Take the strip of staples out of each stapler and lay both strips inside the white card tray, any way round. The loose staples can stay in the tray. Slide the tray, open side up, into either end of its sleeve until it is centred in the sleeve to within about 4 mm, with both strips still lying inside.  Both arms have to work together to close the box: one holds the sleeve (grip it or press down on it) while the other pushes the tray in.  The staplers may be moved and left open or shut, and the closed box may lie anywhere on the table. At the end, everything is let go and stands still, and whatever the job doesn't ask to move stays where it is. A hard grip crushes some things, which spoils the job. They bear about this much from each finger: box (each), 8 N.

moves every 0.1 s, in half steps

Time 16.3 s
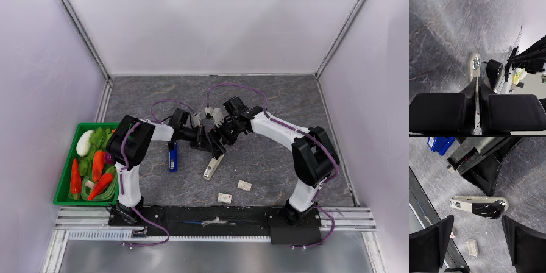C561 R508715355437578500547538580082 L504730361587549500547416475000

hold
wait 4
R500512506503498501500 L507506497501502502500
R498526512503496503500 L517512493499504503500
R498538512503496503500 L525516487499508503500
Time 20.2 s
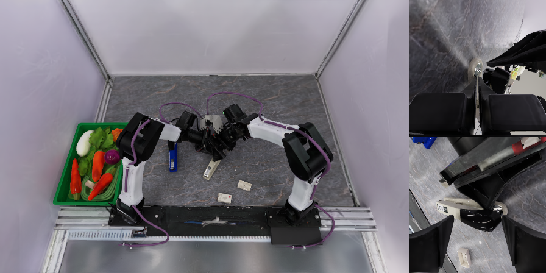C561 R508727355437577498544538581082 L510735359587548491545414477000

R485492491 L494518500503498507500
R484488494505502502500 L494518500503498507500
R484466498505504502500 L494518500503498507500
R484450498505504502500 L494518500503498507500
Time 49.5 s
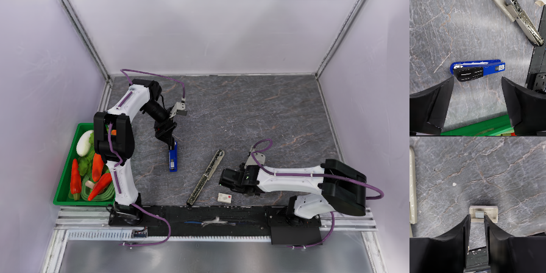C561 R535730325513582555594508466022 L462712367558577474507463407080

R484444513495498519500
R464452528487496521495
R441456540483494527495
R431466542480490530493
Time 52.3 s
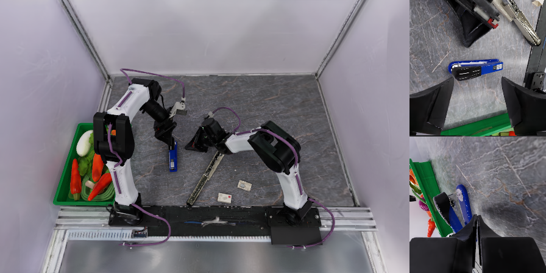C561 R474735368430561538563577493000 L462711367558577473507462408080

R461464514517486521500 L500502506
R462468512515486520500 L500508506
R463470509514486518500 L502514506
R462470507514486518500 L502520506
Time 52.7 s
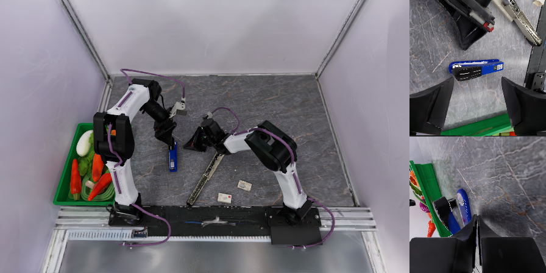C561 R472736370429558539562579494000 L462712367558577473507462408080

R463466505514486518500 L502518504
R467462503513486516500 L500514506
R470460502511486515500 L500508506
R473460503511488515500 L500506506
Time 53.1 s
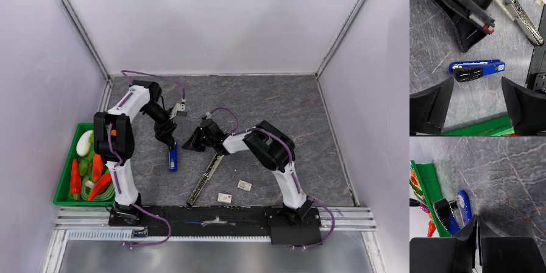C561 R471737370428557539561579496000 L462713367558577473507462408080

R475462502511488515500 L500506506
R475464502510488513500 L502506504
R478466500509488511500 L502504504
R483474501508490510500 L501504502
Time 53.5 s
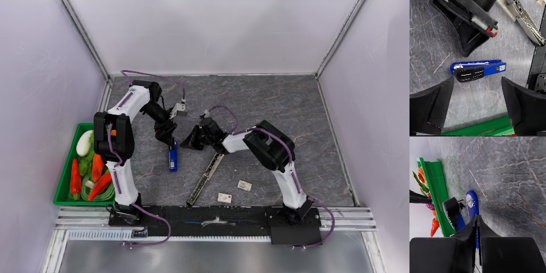C561 R468733370424552538557582500000 L462713367558577474507463407080

R491486499504494505500 L499504503
R499496498
hold
hold
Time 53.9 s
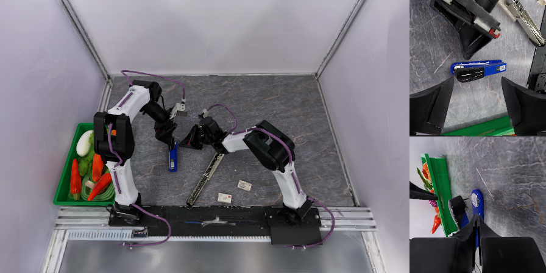C561 R467732370422550537555583503000 L462713367558577474507463407080

hold
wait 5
R489504500500500500500 L500518500
R478506500500498500500 L498534501498502501500
R468508501503496501500 L498544501
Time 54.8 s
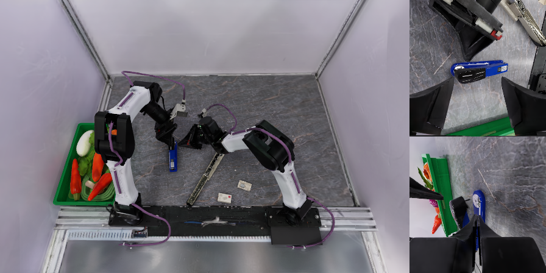C561 R467731370422550537555584503000 L462715367558577474507463407080

R462512498 L497550499
R474514496 L498538501
R486518497 L497530503
R496520500498500496500 L498524505
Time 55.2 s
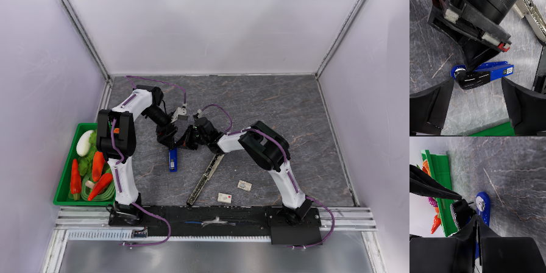C561 R462732370420549535554584506000 L462721367558577472506462408080

R499520503 L498526501
R497520503 L497526499
R499522503 L497518499
R499524503497502497500 L497512499
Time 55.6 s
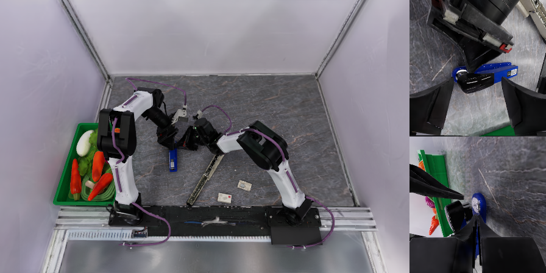C561 R462735370421550535555584505000 L462724367558577473506462408080

R499524503 L497506499
R499524503 L497506497
R502524499 L497504497
R504524498496502495500 L496504495
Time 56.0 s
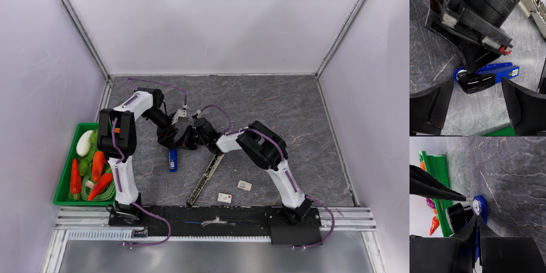C561 R461735370420549535554584506000 L462724368558577473506463407080

R506524498496502495500 L497504497
R506524498496502495500 L497502497
R506524498496502495500
R506524498495502493500
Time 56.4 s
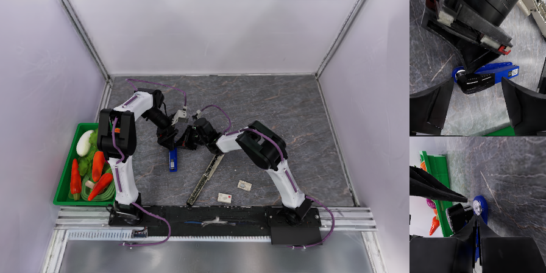C561 R461734371420548535553584506000 L462725367558577473506462408080

R507524495495500493500
R507524495495500493500
R508524494495500493500
R508522492495500493500
R508522492495500493500
R508522494495500493500
R508522494495500493500
R508520494495500493500
R508520494495500493500
R510520492495500493500
R508520494495500493500
R508518494496500495500
R508516494
R508516494
R508516494
R508516494
R508516494
R508516494
R508516494
R508516494
R508516494
R508516494
R507516495 L501500493
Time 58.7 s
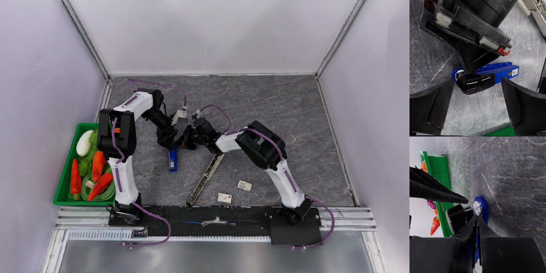C561 R460735371419548535553585506000 L462725367558577473506462408080

R508516494 L501500487
R508516494 L500500480
R508516494 L503494481
R508516494 L503488486
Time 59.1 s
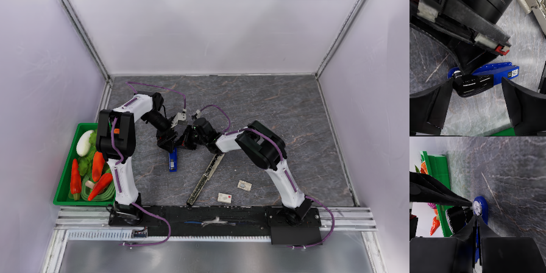C561 R460735371419548535553585506000 L461727365558577473506463407081

R508516494 L503488488
R508516494 L503474486
R507516495 L503458481
R507516495 L503444477500498500500
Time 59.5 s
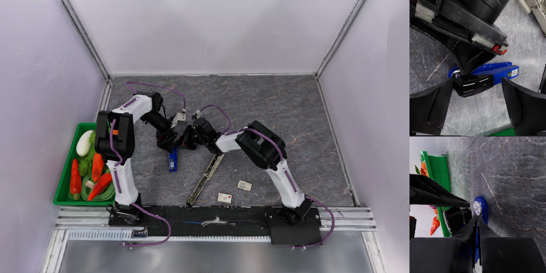C561 R460735371419548535553585506000 L461725365558577475506465407081

R507516495 L503430471503498501500
R508516494 L504420459514498503500
R508516494 L505418444521498504500
R507516497 L508422425528498505500
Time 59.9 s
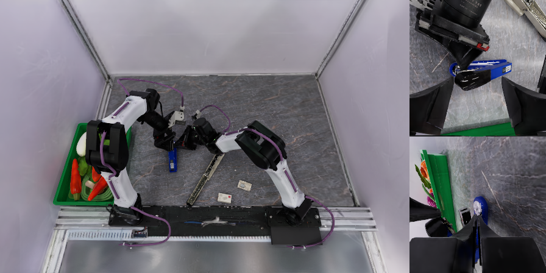C561 R460735370419548534553585506000 L461715362558580486506478403081

R508516499500502494500 L511428419533496506500
R509516501500504494500 L513442412535496505500
R509516501500504494500 L513456408533496506500
R509516501500504494500 L513468403521494504500
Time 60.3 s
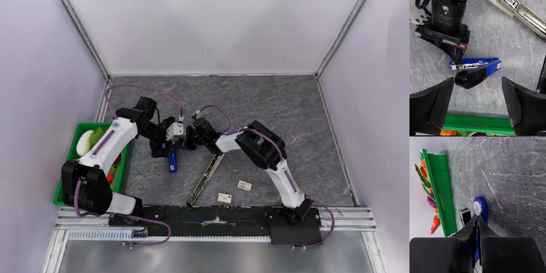C561 R460735370419548533553585505000 L462704352557582505505503400081

R509516501500504494500 L513476401510494502500
R509516501500504494500 L509490424496492502500
R509516501500504494500 L508498421481492501500
R509516501500504494500 L507500413470492502500
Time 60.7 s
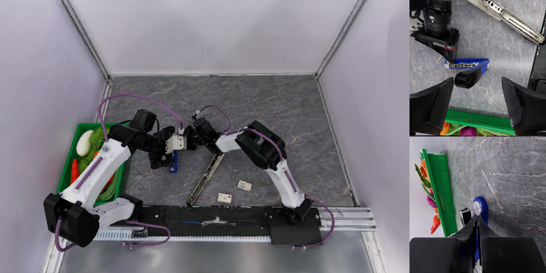C561 R460735370419548533553585505000 L464699340557581514505513401081

R509516501500504494500 L504504418468494502500
R509516501500504494500 L505508404467494503500
R509516501500504494500 L504514396464494502500
R509516501500504494500 L503516410467496503500
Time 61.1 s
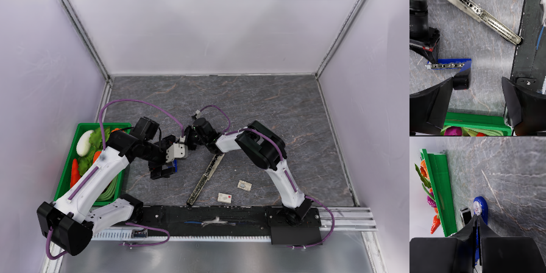C561 R460735370419548533553585505000 L464699328556582505505503400081

R509516501500504494500 L503520410468494501500
R509516501500504494500 L506526411468494501500
R509516501500504494500 L508528421470496500500
R509516501500504494500 L510534420469496498500
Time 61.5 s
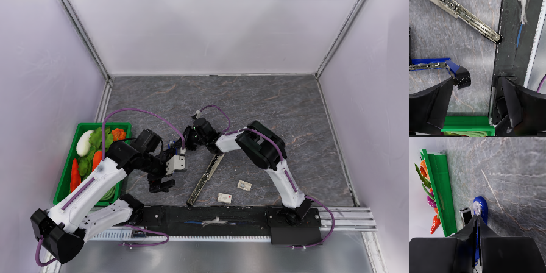C561 R460735370419548533553585505000 L464703318556583498505494400081

R509516501500504494500 L511542424466494497500
R509516501500504494500 L513538434471494497500
R509516501500504494500 L517544443472496495500
R509516501500504494500 L519550453474494494500
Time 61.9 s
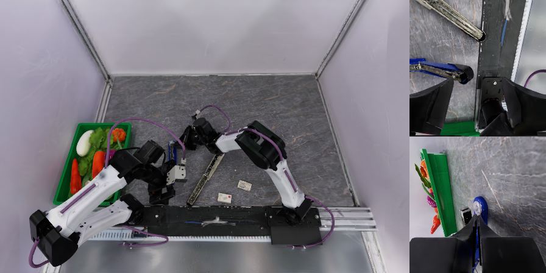C561 R460735370419548533553585505000 L464709308554583488506482402081

R509516501500504494500 L521546463477496492500
R509516501500504494500 L523548467477496492500
R509516501500504494500 L527546478480498489500
R509516501500504494500 L526516504488498488493
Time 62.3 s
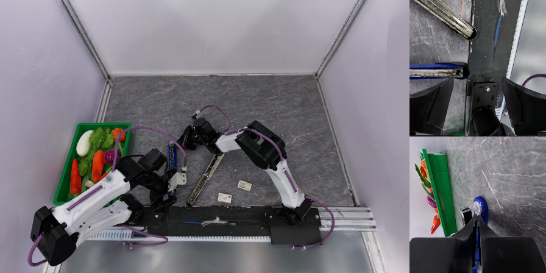C561 R460735370419548533553585505000 L463720301554582479509470405080

R509516501500504494500 L521480530499500487493
R509516501500504494500 L522460569509500485487
R509516501500504494500 L520458594519502483492
R509516501500504494500 L514468600520504485494
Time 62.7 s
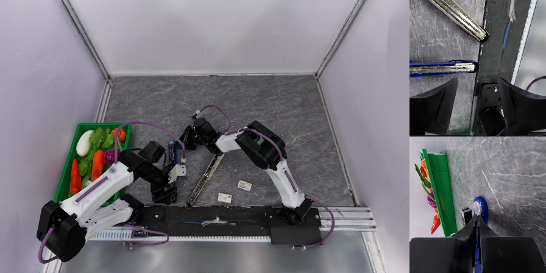C561 R460735370419548533553585505000 L463718310556581483512471405067

R509516501500504494500 L511478573517508489500
R509516501500504494500 L513480577519510488493
R509516501500504494500 L514480585522510486493
R509516501500504494500 L513480603525508487495
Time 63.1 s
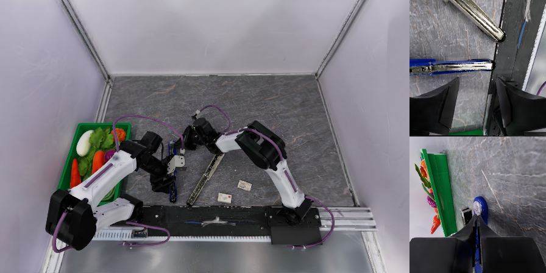C561 R460735370419548533553585505000 L462718320557581486511476404060

R509516501500504494500 L515482591522506486500
R509516501500504494500 L516480593525508487491
R509516501500504494500 L515480598525506487491
R509516501500504494500 L514480611525506487488
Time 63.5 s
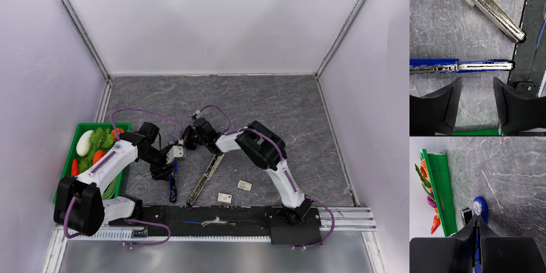C561 R460735370419548533553585505000 L461718329558581491510482402052

R509514501500504494500 L514482596523504488493
R509516501500504494500 L515482598523506488488
R509516501500504494500 L513482599525504487492
R509516501500504494500 L513480614527504486495
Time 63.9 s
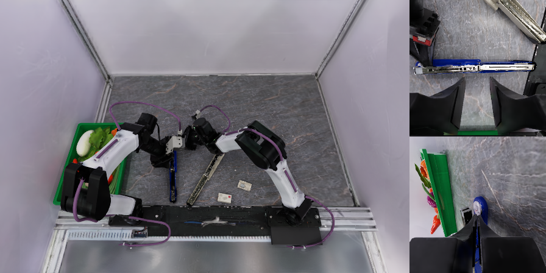C561 R460735370419548533553585505000 L461718343559581498510490401039

R509516501500504494500 L513482599523504488500
R509516501500504494500 L514482596523504488492
R509516501500504494500 L515482591523504488492
R509516501500504494500 L514484594523504488495
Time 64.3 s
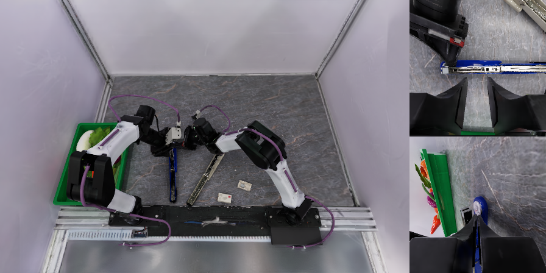C561 R460735370419548533553585505000 L460718354560580504509498400031

R509516501500504494500 L511484589521502489500
R509516501500504494500 L514484579519504488500
R509516501500504494500 L515488565517502489493
R509516501500504494500 L515492557515502489493
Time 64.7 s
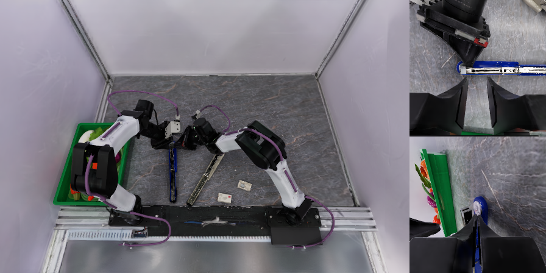C561 R460735370419548533553585505000 L459718362561579508509503400028

R509516501500504494500 L516494548513502490494
R509516501500504494500 L515496546513502490500
R509516501500504494500 L514496544511502491500
R509516501500504494500 L514496544511502491500
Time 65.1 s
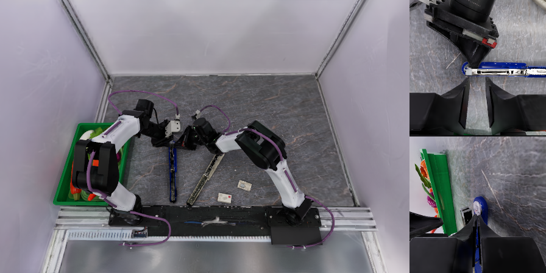C561 R460735370419548533553585505000 L459720365562578510509505401024

R509516501500504494500 L514496544511502491500
R509516501500504494500 L514492539511502491500
R509516501500504494500 L515488535511502491500
R509516501500504494500 L515486531510502492500
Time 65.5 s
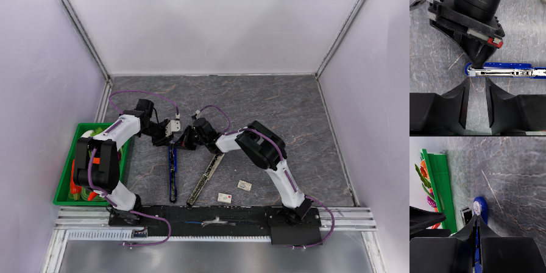C561 R460735370419548533553585505000 L459721367562578511509507401024

R509516501500504494500 L514486529508502492500
R509516501500504494500 L515486526507502491500
R509516501500504494500 L515486526507502491500
R509516501500504494500 L514488522508502492500
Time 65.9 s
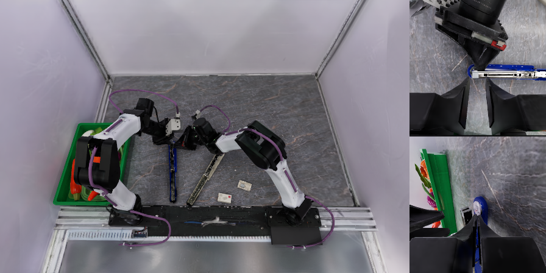C561 R460735370419548533553585505000 L460720368563577511509508401024

R509516501500504494500 L509490516505502496500
R509516501500504494500 L504494509
R509516501500504494500 L502498504
R509516501500504494500
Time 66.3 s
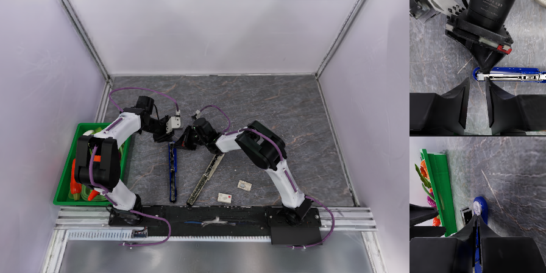C561 R460735370419548533553585505000 L461719371565575513508510401024

R509516501500504494500 L498502496
R509516501500504494500 L498502496
R509516501500504494500 L498502496
R509516501500504494500 L498502496
R509516501500504494500 L498502496
R509516501500504494500 L498502496
R509516501500504494500 L498502496
R509516501500504494500 L498502496
R509516501500504494500 L498512494496498500492
R509516501500504494500 L496520495492498501492
R509516501500504494500 L495528493490498502487
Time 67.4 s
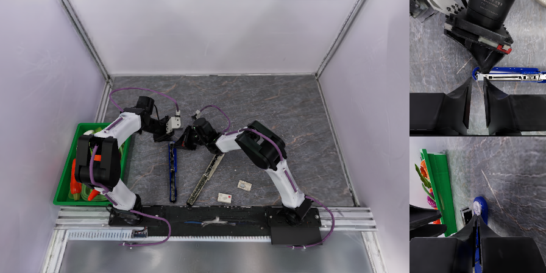C561 R460735370419548533553585505000 L461719370565575512508510401017

R509516501500504494500 L495532493487498501492
R509516501500504494500 L495530493490498502490
R509516501500504494500 L496526495490498502493
R509516501500504494500 L497520497492498501495
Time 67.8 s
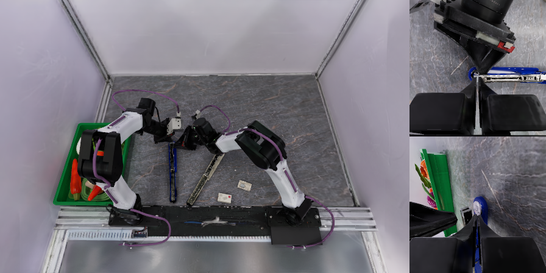C561 R460735370419548533553585505000 L461724369564576508508503400000

R509516501500504494500 L497520499492498501500
R509516501500504494500 L496518502494498500500
R509516501500504494500 L497518503494498500500
R509516501500504494500 L497510503
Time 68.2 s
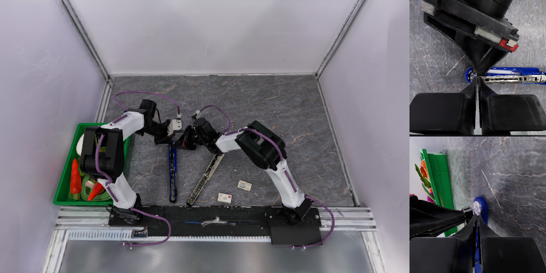C561 R460735370419548533553585505000 L461728369564577505509499400000

R509516501500504494500 L500504504
R509514501500504494500
R509516501500504494500
R509516501500504494500
R509516501500504494500
R509516501500504494500
R509514501500504494500
R509516501500504494500
R509516501500504494500
R509516501500504494500
R509516501500504494500
R509516501500504494500
R509516501500504494500 L498500496
R509514501500504494500 L500500489
R509516501500504494500 L500502485
R509516501500504494500 L501502478498502501500
